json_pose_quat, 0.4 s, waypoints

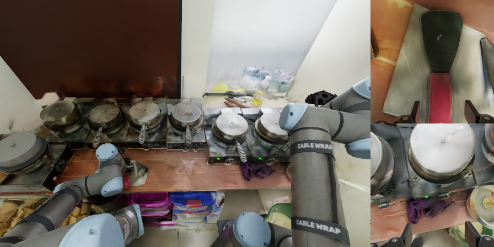R 288 -538 402, 34 -6 -94, -18 -98 0, 68. L 308 266 54, 17 6 -98, 32 -95 0, 58. Camera -120 -45 895, 70 -4 -71, -4 -100 2
{"right": {"position": [0.288, -0.538, 0.402], "rotation": [0.016, 0.981, -0.089, 0.173], "gripper": 0.068}, "left": {"position": [0.308, 0.266, 0.054], "rotation": [0.015, -0.983, -0.159, -0.087], "gripper": 0.058}}

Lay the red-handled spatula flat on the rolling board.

{"right": {"position": [0.287, -0.538, 0.402], "rotation": [0.015, 0.981, -0.089, 0.173]}, "left": {"position": [0.302, 0.264, 0.126]}}
